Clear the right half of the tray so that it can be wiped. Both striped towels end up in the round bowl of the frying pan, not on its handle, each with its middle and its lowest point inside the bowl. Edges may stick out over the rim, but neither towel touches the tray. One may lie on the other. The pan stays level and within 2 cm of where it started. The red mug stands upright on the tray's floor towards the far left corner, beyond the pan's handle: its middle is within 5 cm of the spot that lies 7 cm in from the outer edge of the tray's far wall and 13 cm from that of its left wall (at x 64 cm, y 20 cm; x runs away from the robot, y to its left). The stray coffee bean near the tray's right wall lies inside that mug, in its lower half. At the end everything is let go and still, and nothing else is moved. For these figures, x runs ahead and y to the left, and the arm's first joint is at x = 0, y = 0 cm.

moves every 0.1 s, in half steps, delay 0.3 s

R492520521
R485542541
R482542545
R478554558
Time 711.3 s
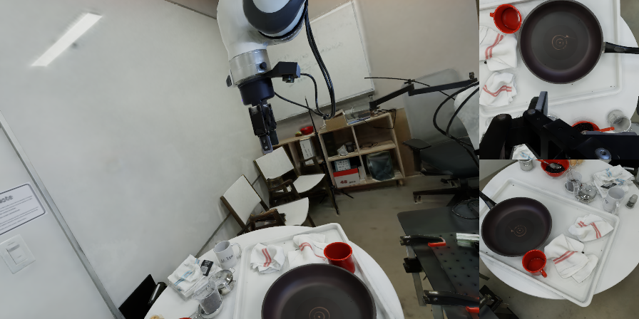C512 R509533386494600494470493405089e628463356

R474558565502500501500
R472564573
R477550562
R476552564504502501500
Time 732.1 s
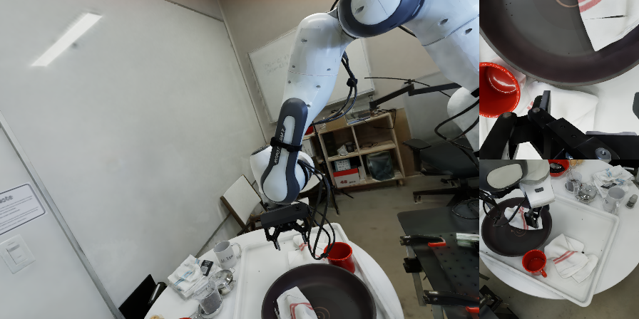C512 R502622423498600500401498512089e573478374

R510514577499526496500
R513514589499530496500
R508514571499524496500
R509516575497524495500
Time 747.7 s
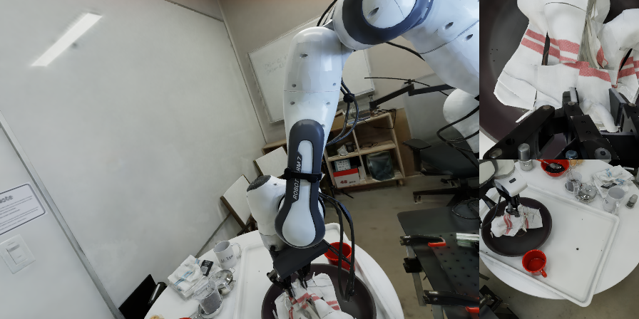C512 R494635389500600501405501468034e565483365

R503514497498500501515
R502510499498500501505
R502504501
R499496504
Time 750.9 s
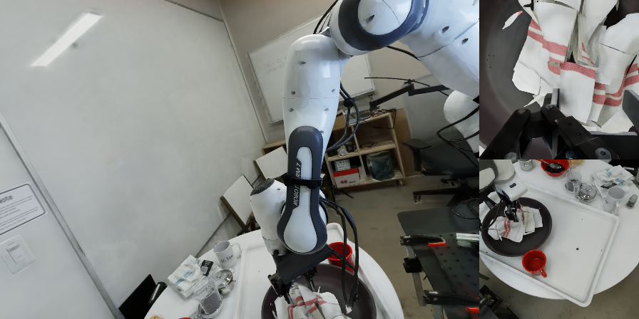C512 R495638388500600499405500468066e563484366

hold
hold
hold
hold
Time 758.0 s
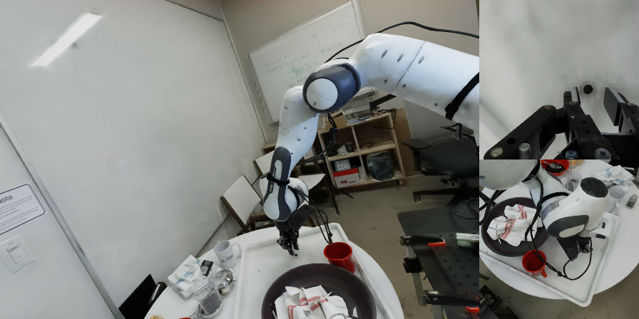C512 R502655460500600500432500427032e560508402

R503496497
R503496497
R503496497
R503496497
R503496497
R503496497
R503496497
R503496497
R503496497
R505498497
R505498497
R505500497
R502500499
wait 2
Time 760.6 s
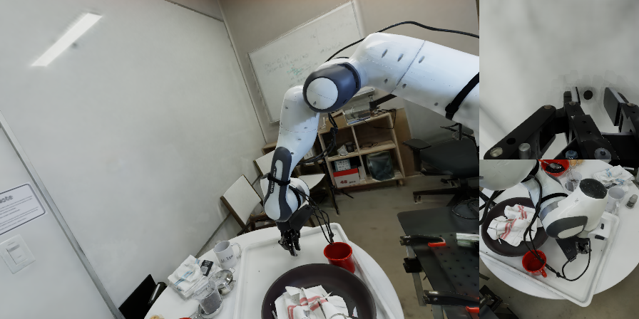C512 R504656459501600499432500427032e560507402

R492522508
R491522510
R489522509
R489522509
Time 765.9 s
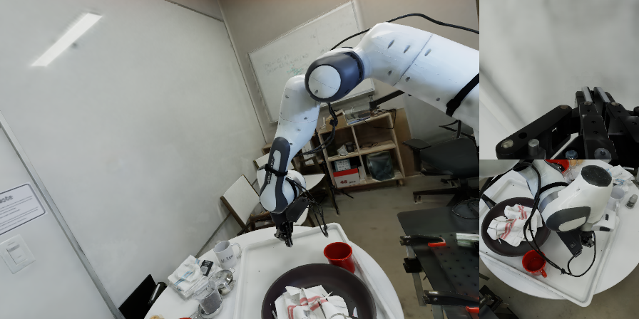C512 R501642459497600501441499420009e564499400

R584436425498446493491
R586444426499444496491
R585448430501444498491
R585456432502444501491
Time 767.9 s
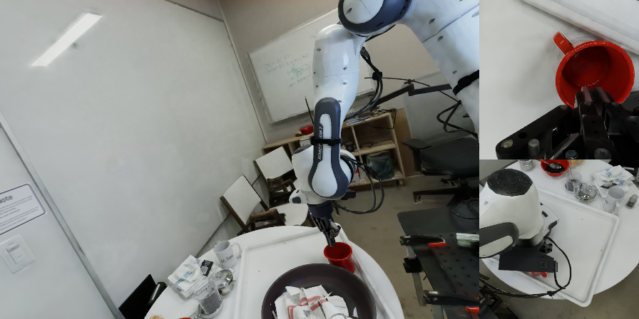C512 R535635426500600499527499404009e584476389

R516494496
R513490497
R513488497
R513488497
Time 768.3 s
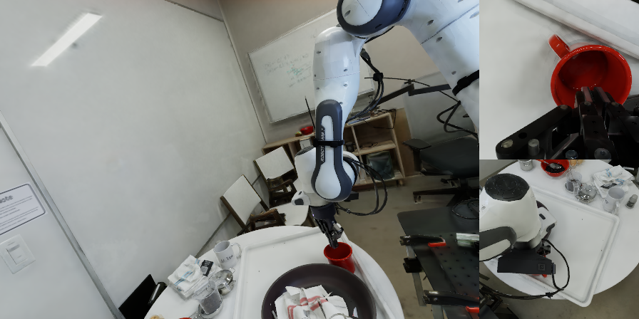C512 R536636425500600499528499404009e584477390

R513488497
R511488499
R507486498
R502488499
R501492498
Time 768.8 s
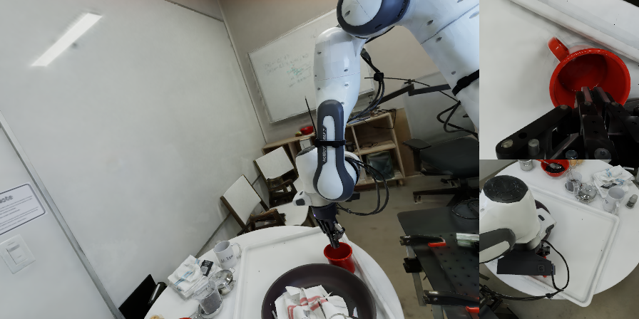C512 R537636425500600499529499404009e584476390

hold
hold
hold
hold
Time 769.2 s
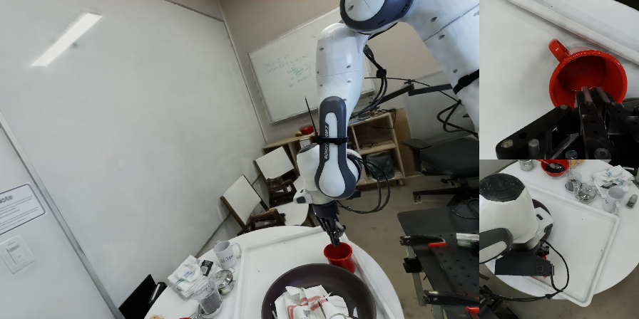C512 R537634425500600500530500405009e586475389

hold
hold
hold
hold
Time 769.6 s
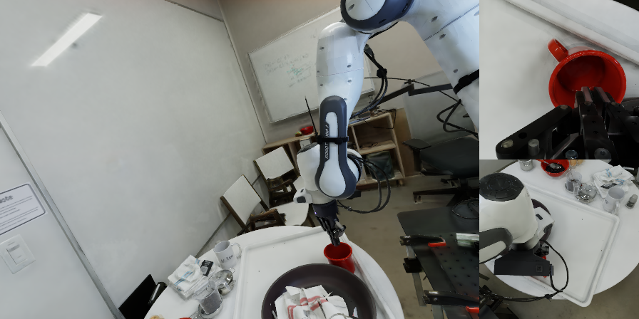C512 R537634425500600500529500404009e586475388

hold
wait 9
R498522501
R500544500
R500544500
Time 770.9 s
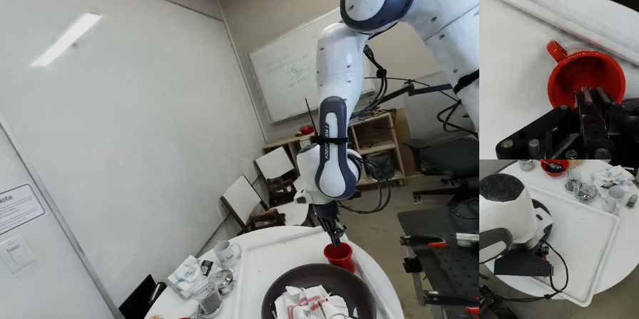C512 R537635425500600500529500404009e585476389

R497550503
R494548507
R494544509
R495540511505500503491
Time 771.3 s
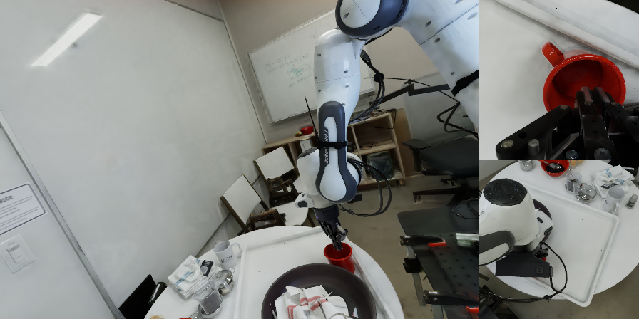C512 R538640423502600498529498404009e582478391

R497532512505500503491
R497526512505500503491
R497524512505500503491
R497522512505500503491
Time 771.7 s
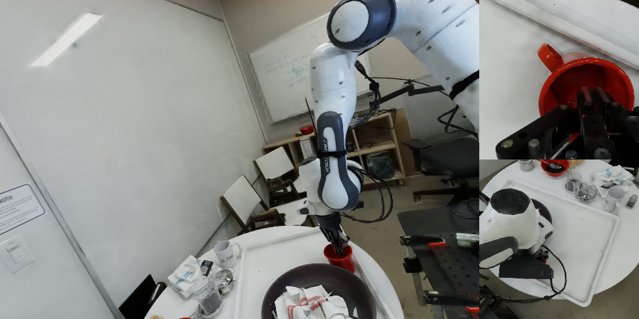C512 R538645423502600498529497404009e579482395

R497522512505500503491
R497520510505500503491
R497514510505500503491
R497508510505500505491
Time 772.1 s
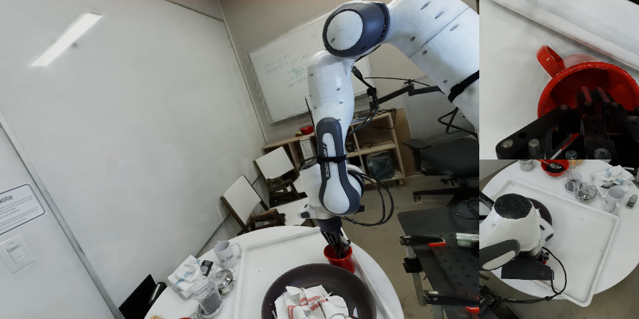C512 R538648423503600498529497404009e577485396

R497504512505500505514
R497502510505500505507
R497500510505500503507
R500500508
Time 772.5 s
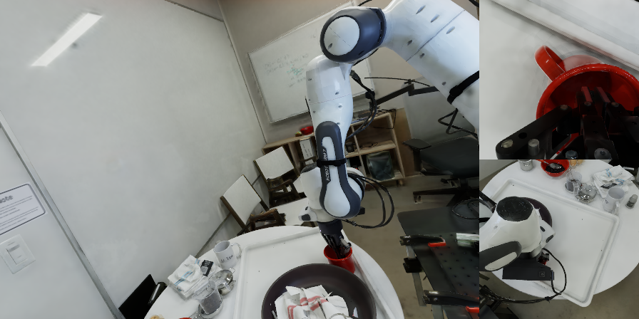C512 R538650423503600498529497404009e575486397

R503500505
hold
hold
R503500497
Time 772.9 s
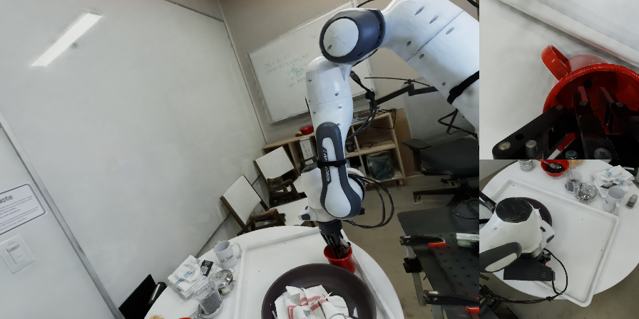C512 R537650425501600500529499404015e575486397

R503498497
R503498497
hold
hold
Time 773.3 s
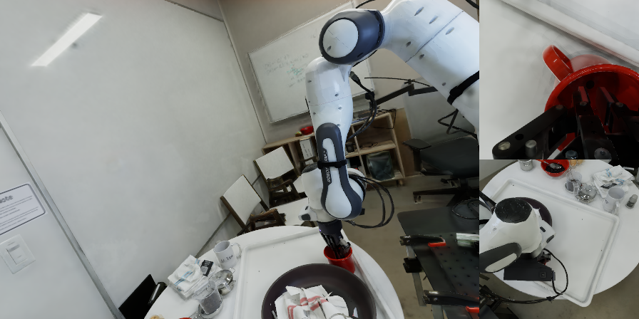C512 R537650425501600500529500404015e575487397

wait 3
R500472500
R500448500
R499412502500500500507
R501382502498500499507
R500396515499500498516
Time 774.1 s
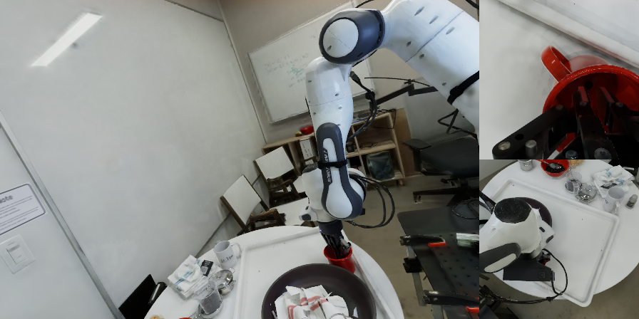C512 R537649425500600500529500404015e576485396

R500420523497500497511
R503450528497500497508
R503474526495498497500
R500488523495496497500
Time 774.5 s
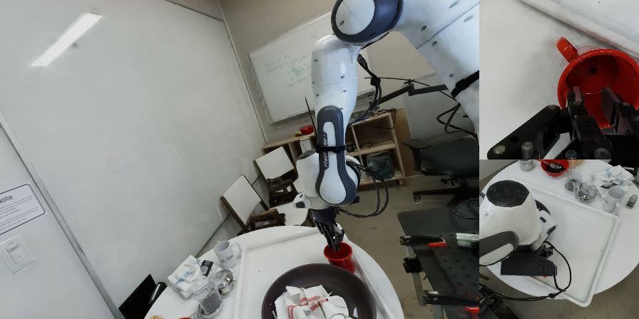C512 R535636428499600502529503404034e582478391

R497498518493496496500
R494506515493496496500
R492512512495496497500
R492518512495496497500
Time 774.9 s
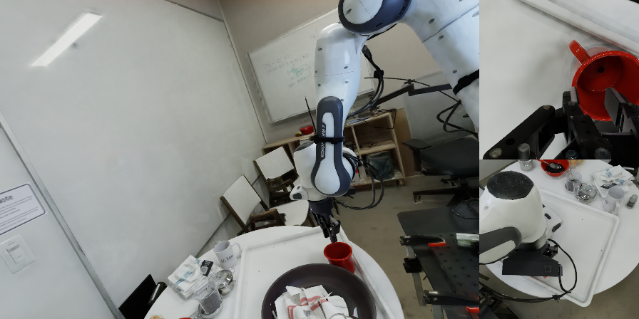C512 R536633432499600503528503404033e585476390

R492522512495496497500
R492520512494496498500
R492516512494496498500
R495512511494496498500
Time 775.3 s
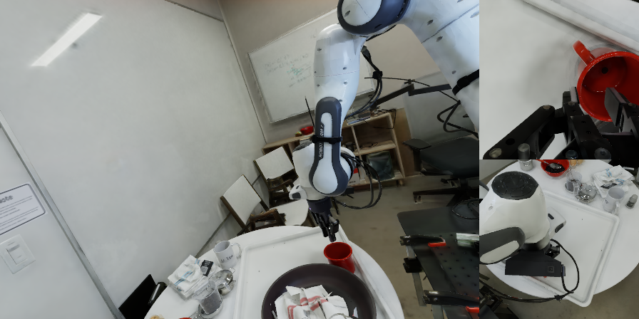C512 R535634433500600502528502404033e585477391

R494510509494496498500
R493508504494496498500
R493506504494496498500
R495506503
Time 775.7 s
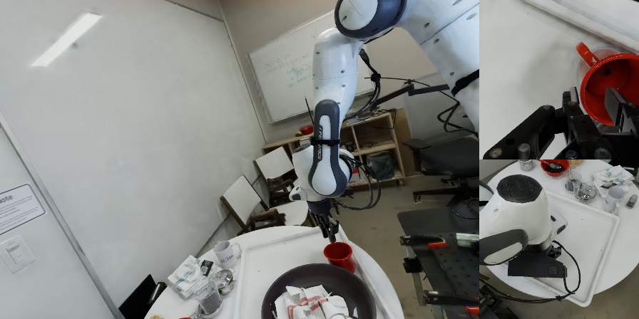C512 R535635434500600502527502404033e584478392

R498504501
hold
hold
hold
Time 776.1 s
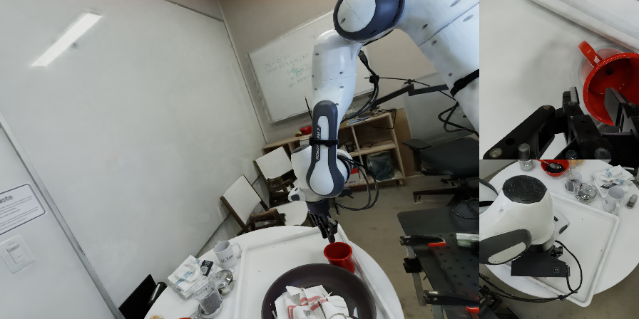C512 R535636435500600500529500404033e584478393

hold
hold
R500510500
R500522500
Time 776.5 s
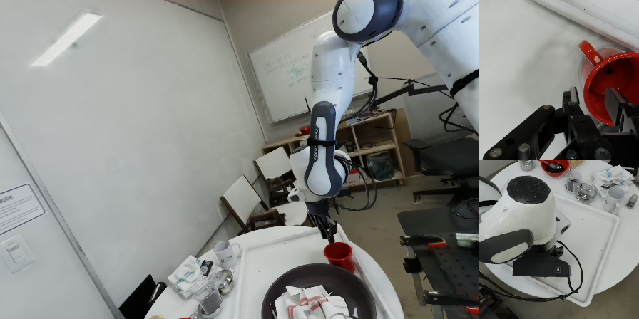C512 R534636435501600499529499404033e584479394

R499534502
R497544503
R496544507
R494544509
R493536511505500503500
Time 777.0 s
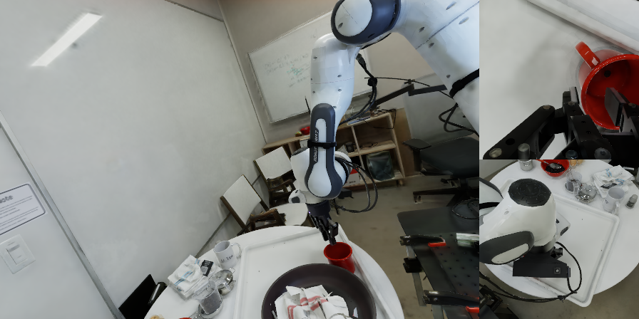C512 R535639434502600498529497404033e582480395

R493530511505500503500
R495520511507500504500
R495512511507500504500
R495506511507500504500
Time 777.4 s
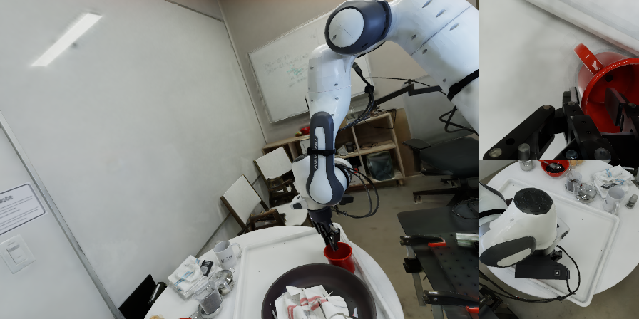C512 R535644433502600497529497404033e580483398

R495504511507500504500
R495502511506500502466
R497502510506500502466
R498504508506500502470
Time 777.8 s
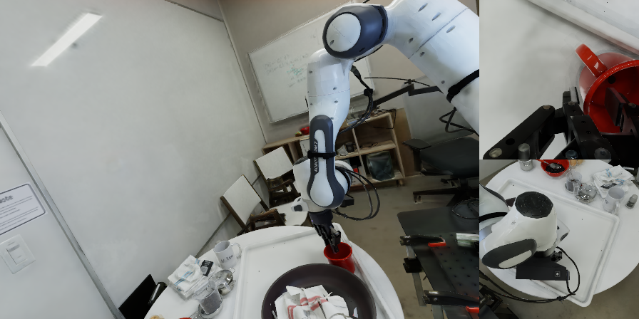C512 R535645433502600497529497404033e579485399

R497504503504500501481
R500502500502500501490
R502504499502500501491
R502504499502500501491
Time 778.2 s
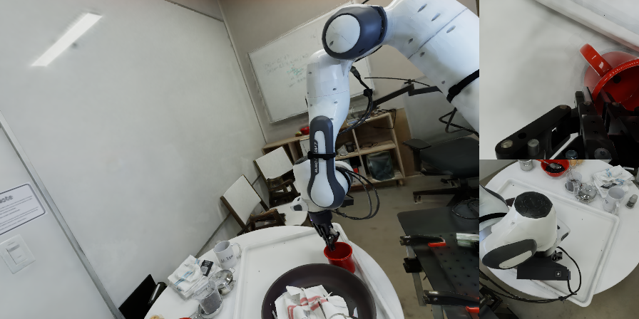C512 R534645435501600500529499404009e578485398

hold
R502504499
R502504499
R502504499
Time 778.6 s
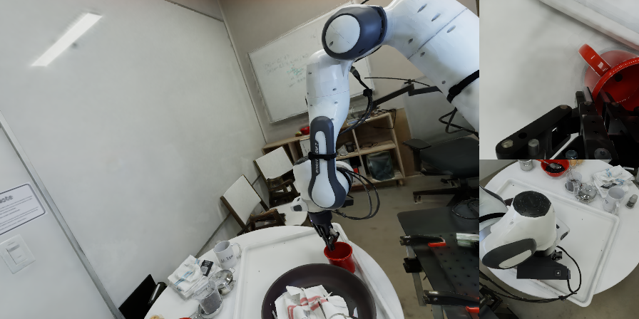C512 R534645435501600500530500405009e578485398

R502486499
R502470499
R502440499
R502408499
R507374496
R513352489
R517378484
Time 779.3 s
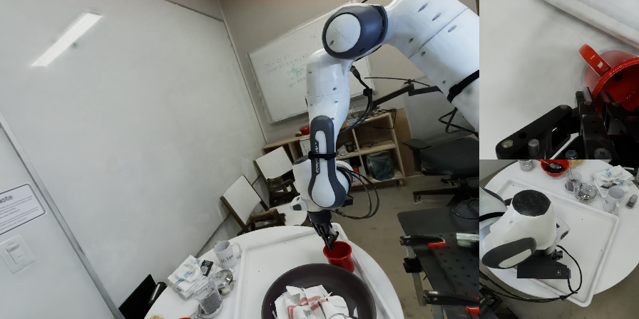C512 R533643436500600502530502405009e580483396

R520412479495502497491
R521450477493502496491
R521474477493502496491
R516484479492502498491
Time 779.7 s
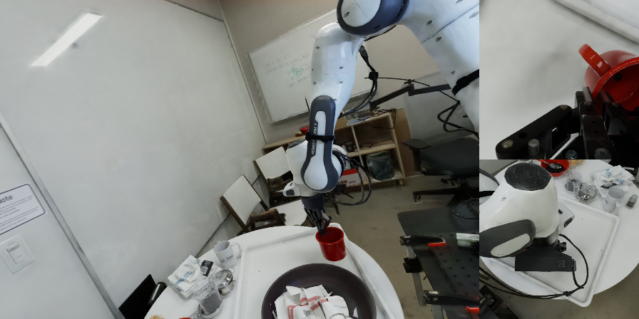C512 R532628438499600503530504405009e586476390

R513484481492502498491
R510480486
R506480491
R505486497
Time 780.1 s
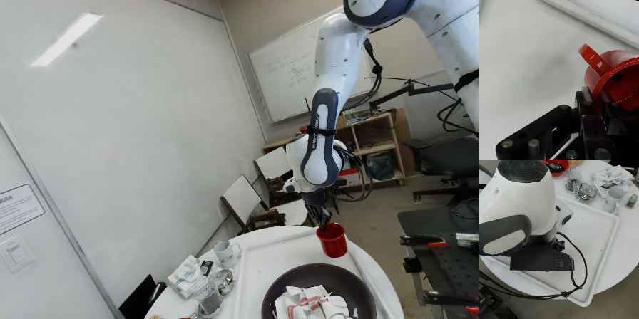C512 R533627436500600501529501404009e589474388

R502494499
hold
R500504500
R498506499
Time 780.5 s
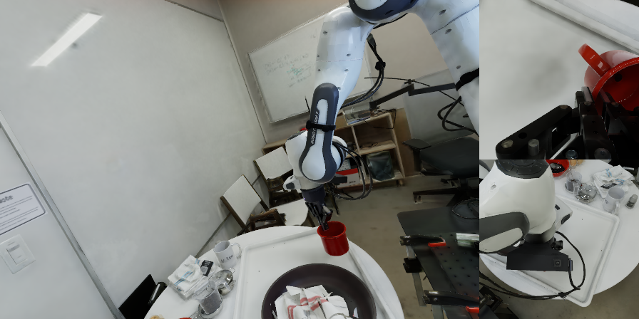C512 R534624435501600500529500404009e591472386

R498504501
R498504501
R497504503
R497504503
R497504503
R497504503
R497504503
R497504503
R497504503
R497502503
R495502503
R495500503
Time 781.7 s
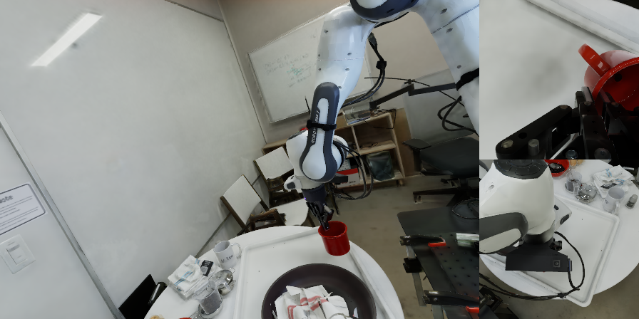C512 R535624434501600500529499404009e591472386

R497500503
hold
hold
R496474499
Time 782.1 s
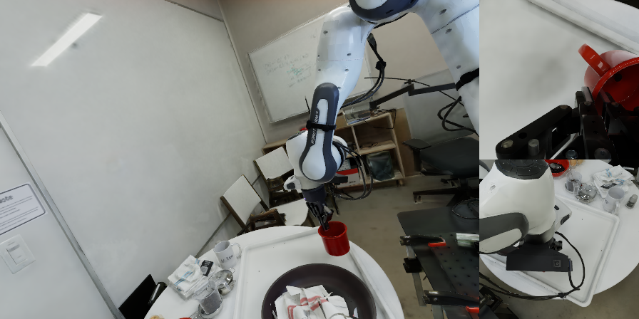C512 R534624434501600500529499404009e591472386

R495446497
R474418481
R459396462
R443406443499494498491
R433428432499494498491
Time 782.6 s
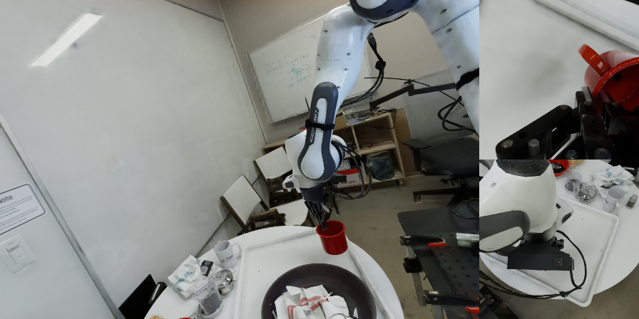C512 R533621435500600500529500404009e592471385

R432450428499494496491
R457472445
R456484449499498496491
R453490452499496496491
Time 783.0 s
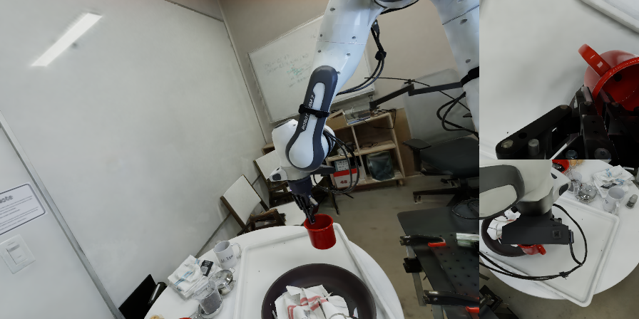C512 R522610428499600500534501406009e594469379

R440492446499494496491
R452496456500496494491
R446500454500494494491
R442500455500492494491
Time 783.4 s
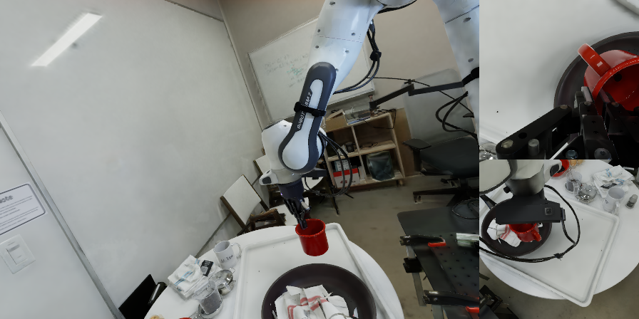C512 R513608420498600500537501407009e593469377

R434500451502490492491
R448500463502494492491
R446502461502492492491
R443502460502492492491
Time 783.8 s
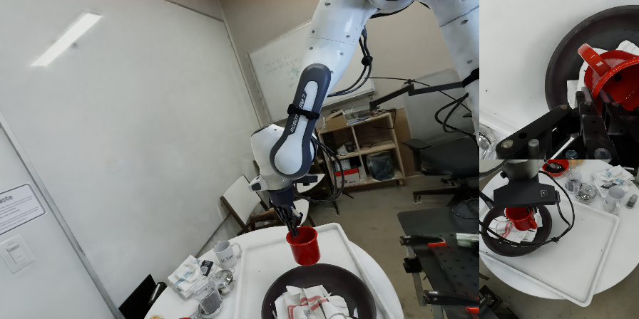C512 R504608413497600499542500409009e589470377

R434502453504490493491
R448500463504492493491
R444502460503492495491
R442502462502492494491
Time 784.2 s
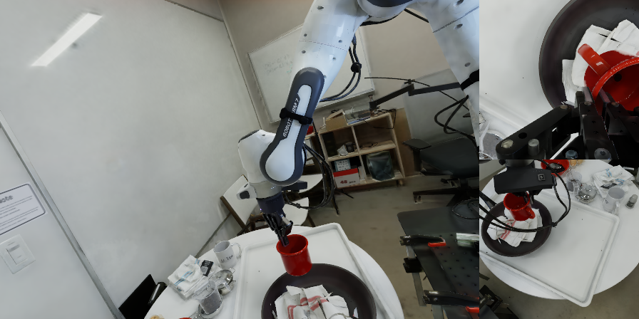C512 R494608406498600499547500412009e584472377

R433500455504490493491
R447500465504494493491
R444502462504494493491
R440502461504494493491
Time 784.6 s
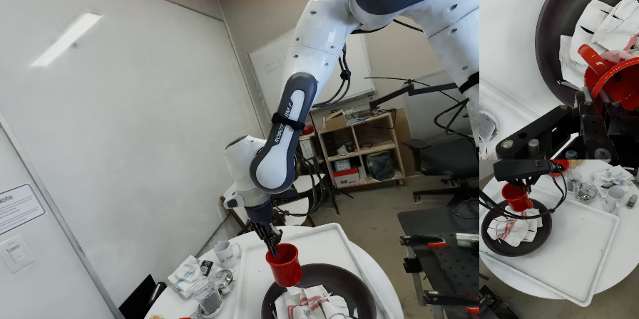C512 R485608399498600499552500415009e580475377

R431502456504492493491
R445502466504494493491
R442504463504494493491
R438506462504496493491
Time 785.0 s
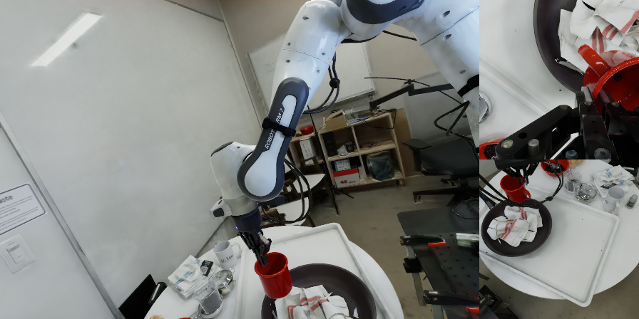C512 R476608392498600498556500417009e574478377

R429504456505496495491
R443504466505498495491
R443514464506498493491
R440522463506500493491
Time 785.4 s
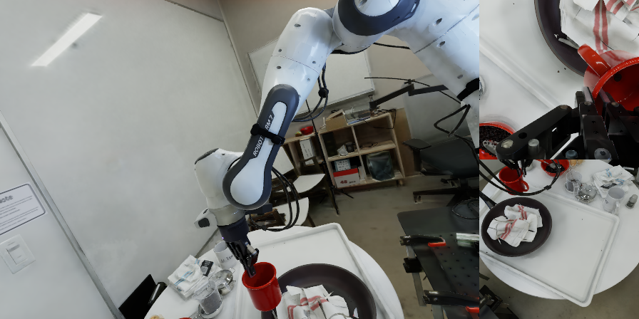C512 R466608386498600498560499420009e569482377

R430530458506502493491
R444526468505502495491
R451544474505504495491
R458560480506504493491
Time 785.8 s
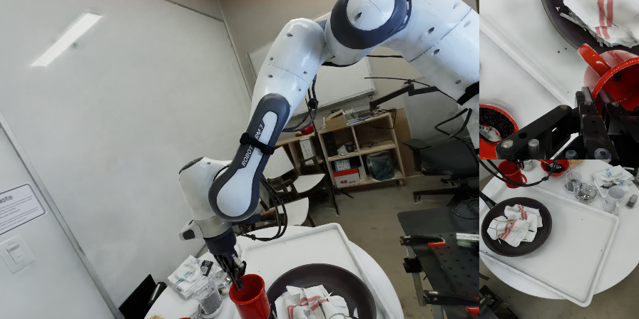C512 R457610379498600498561499421009e563487376

R455574482508504494491
R466560489508502494491
R474568495507502496491
R483574502507502496491
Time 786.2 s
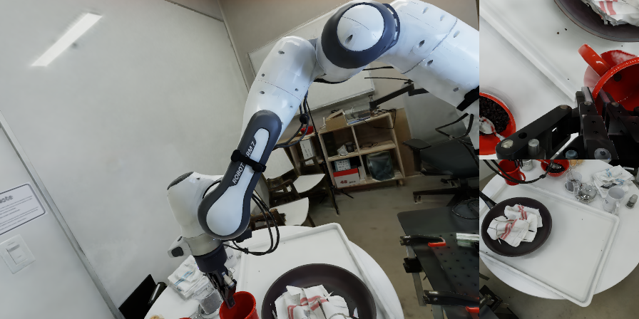C512 R451617373499600497561498421009e556494375

R486574507509504498491
R487578509509504498491
R486576507508502500491
R488562505508502502491
